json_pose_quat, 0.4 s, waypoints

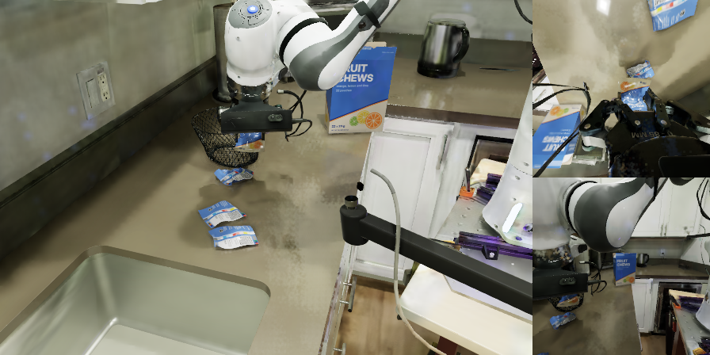R 552 238 122, 32 -37 -87, 76 65 0, 56. Camera 5 924 540, 50 -69 -52, -81 -59 0
{"arm": {"position": [0.552, 0.238, 0.122], "rotation": [0.227, 0.402, 0.881, -0.106], "gripper": 0.056}}

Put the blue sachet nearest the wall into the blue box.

{"arm": {"position": [0.498, 0.076, 0.206], "rotation": [0.377, 0.403, 0.808, -0.205], "gripper": 0.016}}
